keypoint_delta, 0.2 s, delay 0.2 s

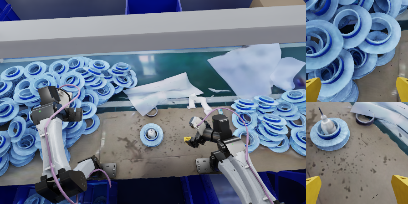R 170 827 282, -67 62 41, 53 0 85, 89. L -430 719 333, -28 88 38, 96 27 7, 92. Camera 956, -2 88 48, 100 2 0

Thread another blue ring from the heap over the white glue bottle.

R500500500498500496502500504 L445481520489501504484488496
